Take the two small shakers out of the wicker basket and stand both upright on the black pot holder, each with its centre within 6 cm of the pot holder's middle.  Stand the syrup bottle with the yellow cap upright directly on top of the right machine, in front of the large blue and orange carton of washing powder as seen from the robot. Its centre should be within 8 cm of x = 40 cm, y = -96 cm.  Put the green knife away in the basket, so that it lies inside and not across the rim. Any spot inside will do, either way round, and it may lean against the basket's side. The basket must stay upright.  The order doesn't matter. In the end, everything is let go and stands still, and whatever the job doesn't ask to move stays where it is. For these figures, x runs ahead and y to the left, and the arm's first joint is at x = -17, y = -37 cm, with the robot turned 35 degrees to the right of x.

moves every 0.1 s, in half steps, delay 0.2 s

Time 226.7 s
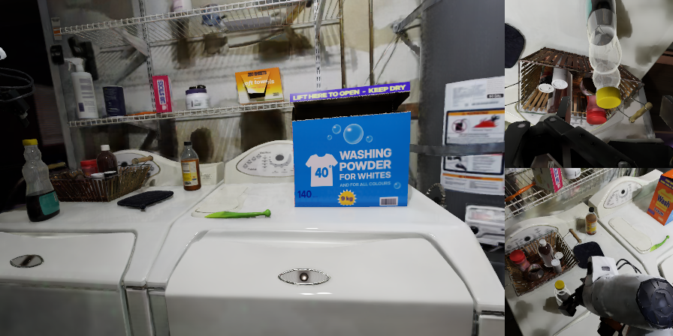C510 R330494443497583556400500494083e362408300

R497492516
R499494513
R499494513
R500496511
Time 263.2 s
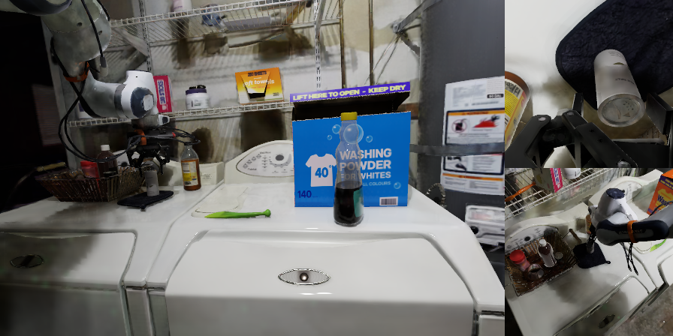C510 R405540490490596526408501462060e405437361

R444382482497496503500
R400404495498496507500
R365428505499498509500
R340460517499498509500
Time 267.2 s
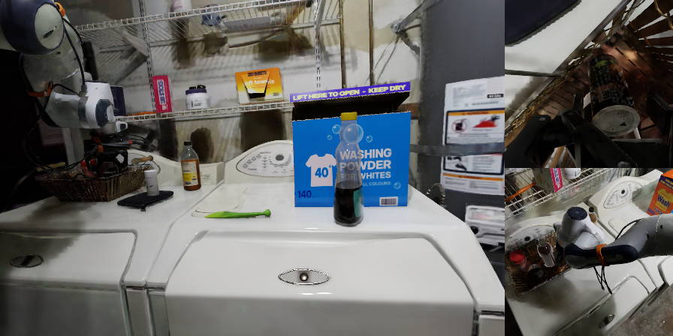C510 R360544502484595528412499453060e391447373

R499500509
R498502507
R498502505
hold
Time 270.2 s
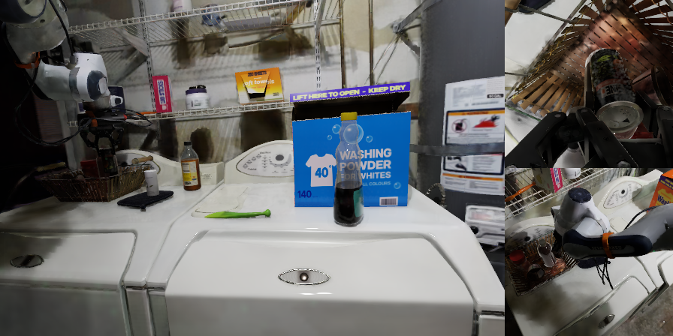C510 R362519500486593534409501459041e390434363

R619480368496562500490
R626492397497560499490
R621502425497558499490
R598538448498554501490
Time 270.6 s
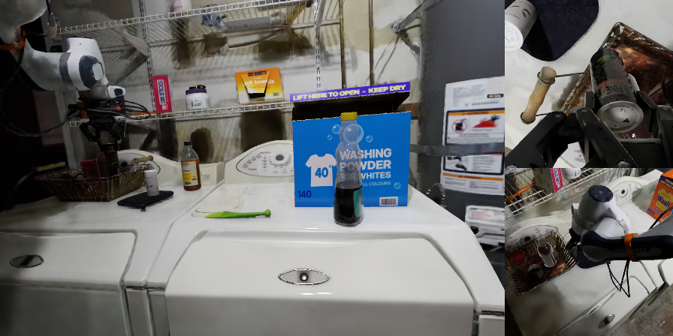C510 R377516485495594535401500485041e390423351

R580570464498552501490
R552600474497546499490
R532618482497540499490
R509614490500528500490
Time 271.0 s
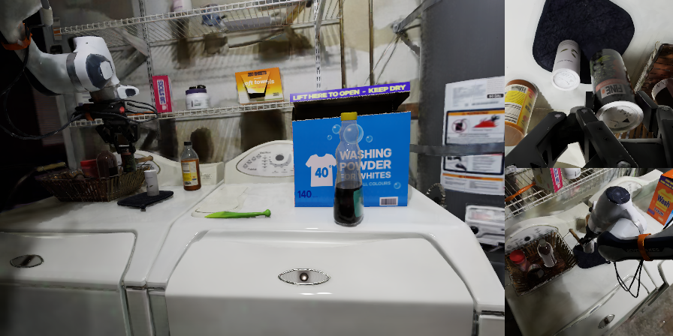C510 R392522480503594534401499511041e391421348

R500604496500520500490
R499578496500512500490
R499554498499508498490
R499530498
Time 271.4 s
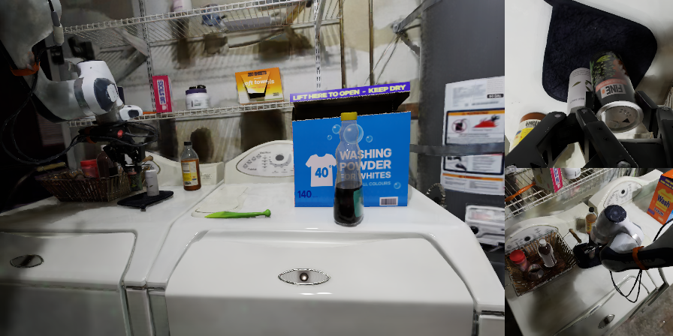C510 R394538479507594533403499523041e391424353

R499514498
R499504498
hold
hold
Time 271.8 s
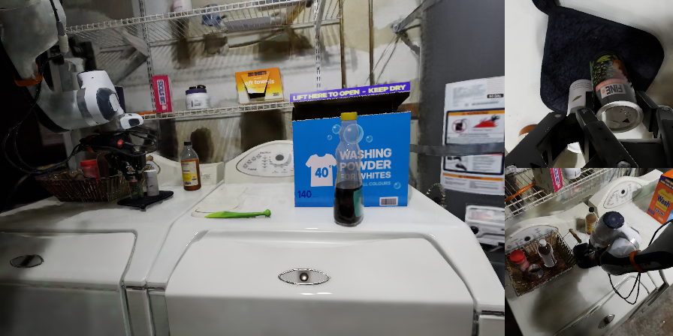C510 R393541479507594533403499524041e391426355

hold
R499504498
R499504498
R497504497
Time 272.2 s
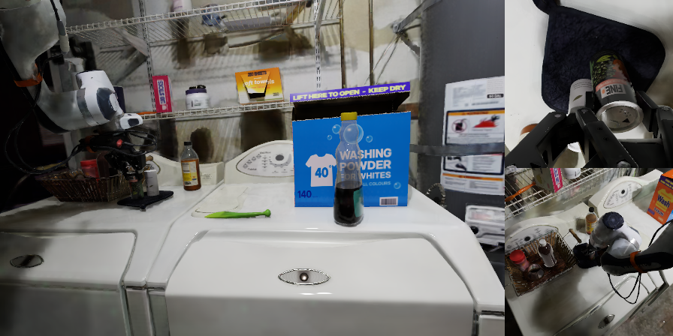C510 R394541479509594534403500525041e391426355

R497502497
R497502499
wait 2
R497504499
R499506498
R501506497500500500520
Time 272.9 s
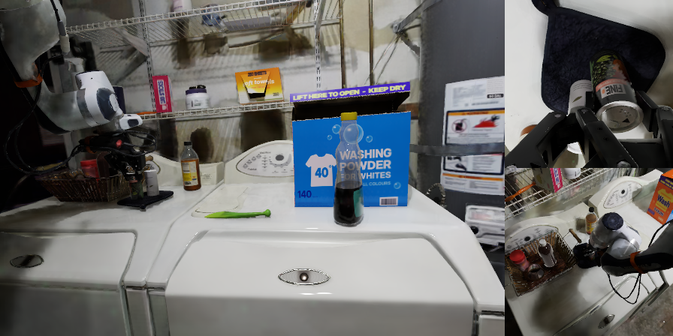C510 R393542479509594533403500525041e391426355

R502504499500500500520
R502502499500500500520
R502500499500500500513
hold
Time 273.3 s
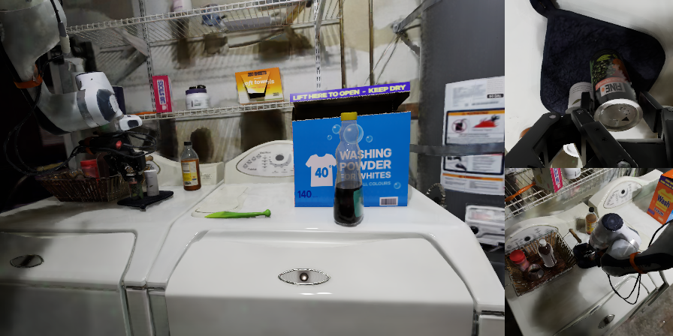C510 R393542478508594533403500525056e391426355

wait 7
R501480497
R500460494
R501432487500496500500
R504410477500494500500
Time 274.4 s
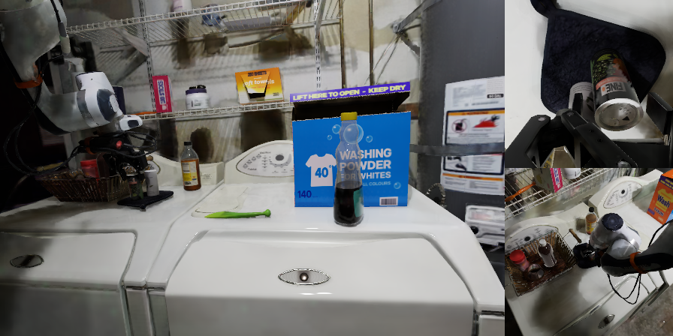C510 R394542479509594533403500525061e391425354

R532418450497484497474
R557432425496474495474
R595464399495456491477
R622490382493442488486
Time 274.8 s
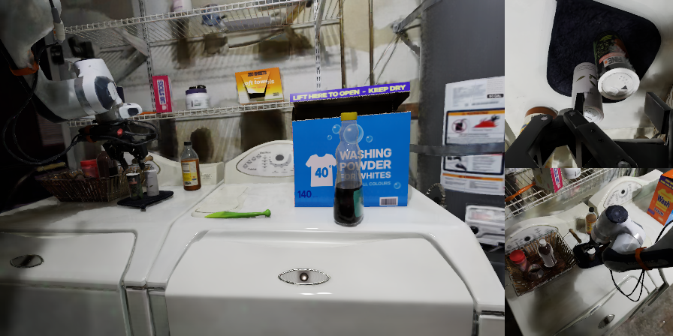C510 R397531477508593536402501519049e393422349

R627504382497430486495
R591504411500444489500
R581504419502442489500
R543500443503456490500
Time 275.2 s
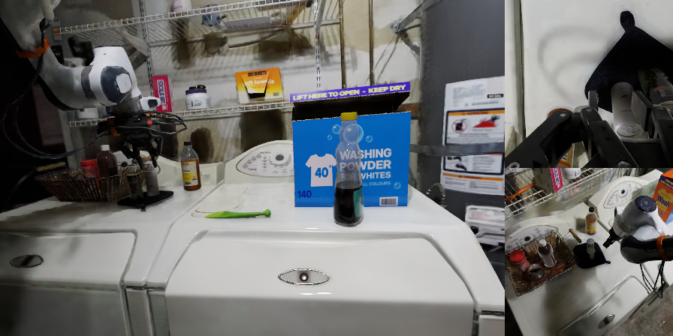C510 R417531462504594535401507491035e397417340

R555500437502444489500
R570500431503436486500
R560498443503446490500
R578500435502440489500
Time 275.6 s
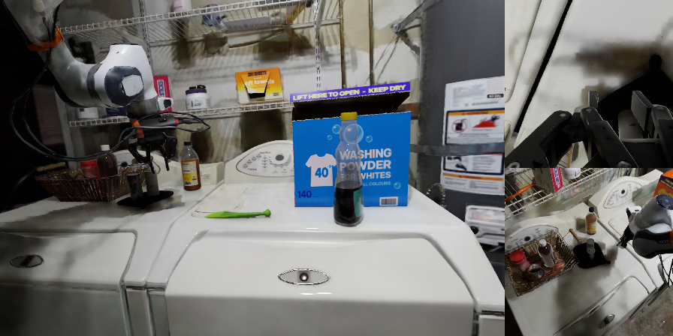C510 R427532454500594535407513466035e401415335

R582504429501430487500
R591506419501420485500
R601506411500416483500
R605506410501412485500
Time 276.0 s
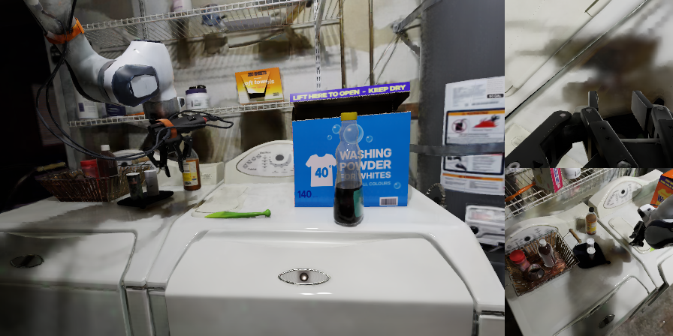C510 R442534444496593535424520439035e405415330

R606508411501410485500
R612508416501412487500
R617508420502412489500
R615510430504424492500
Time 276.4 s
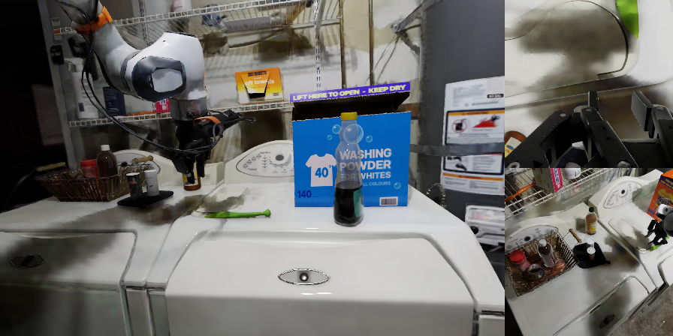C510 R461536428493595531459525412035e410415325

R610512435502434495500
R592510449501450497500
R577510461502462499500
R555506475503474501500
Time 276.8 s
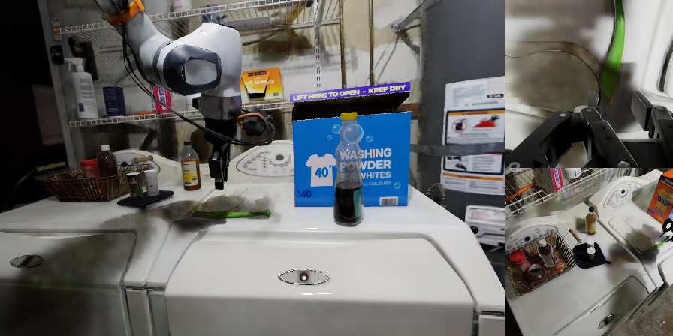C510 R479538415489595528490527404035e417417321

R537502486501480502500
R519500495501486502500
R507498502501490504500
R501496504500492504500
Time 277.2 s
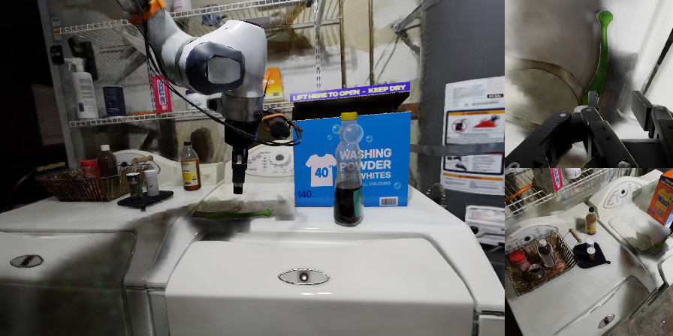C510 R486539411488595527499527404035e422419319

R500496504500492504500
R500496504500494504500
R500496504500494504500
R500498504
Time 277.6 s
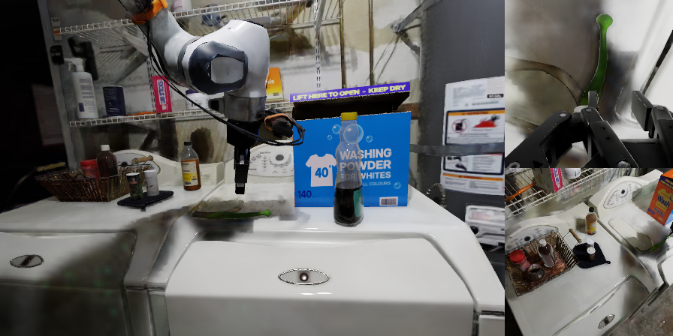C510 R487539411487595527501527404035e423420319

R500498504
R500500504
hold
hold
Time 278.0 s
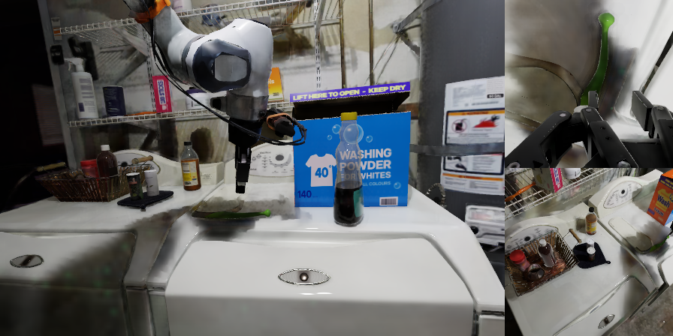C510 R487539411485595526503527404035e423420319

hold
hold
hold
hold
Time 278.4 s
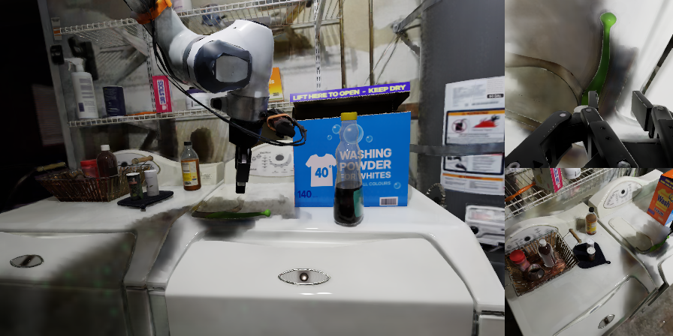C510 R487539412485595526503527404035e424421320

hold
R514508508
R526518518
R541540530
R551562539
R542576533
R534584528
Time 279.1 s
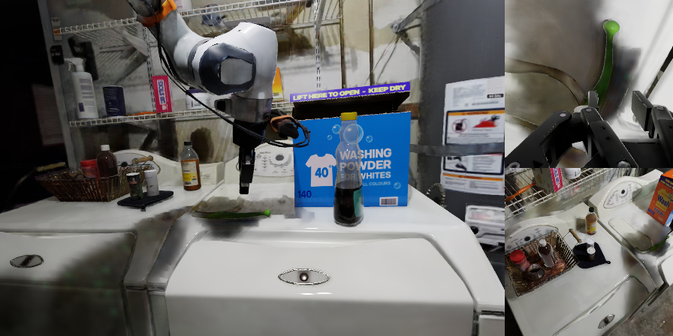C510 R490542414485595526503527404035e427424321

R523576521
R519564516503504497500
R516546513502506495500
R513534512502504493500
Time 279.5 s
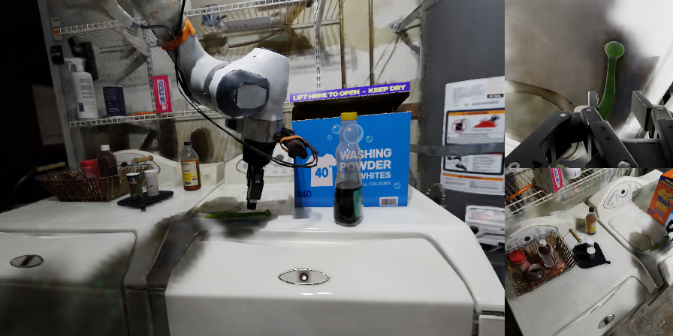C510 R493553416482595526503527404035e434430324

R512520510502504493500
R512510510502504493500e511512496
R512506510500504494500e511508494
R511502511502504495500
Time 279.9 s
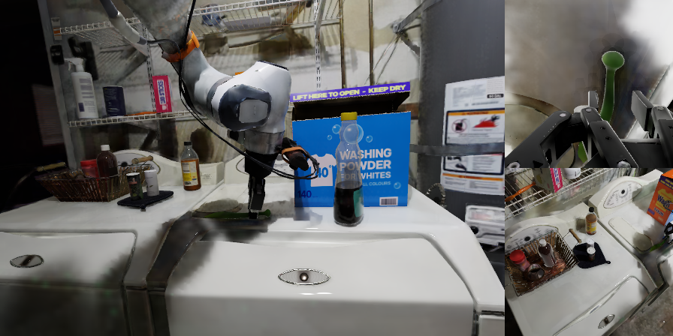C510 R493557416482595526503527404035e437433325

R509502512503504497500
R509500512503504497500
R507500508
R504500505
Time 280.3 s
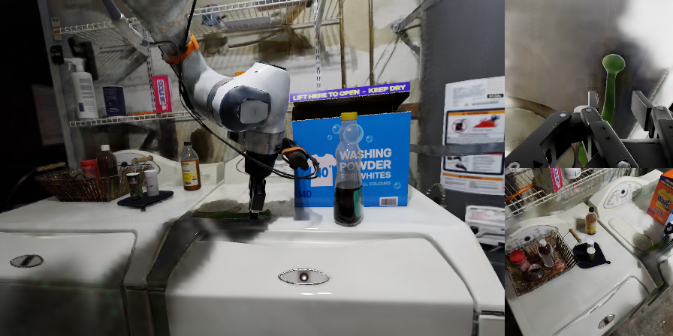C510 R494557416484595526503526404035e437433325

hold
hold
hold
hold
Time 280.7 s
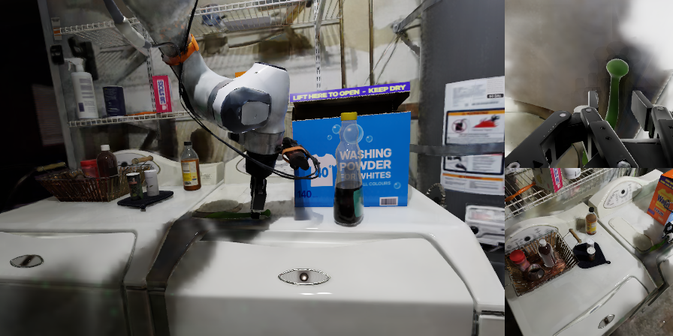C510 R494557417485595527502527404035e438434324

hold
R499500498500500500466
R499500498500500500466
R499500498500500500469
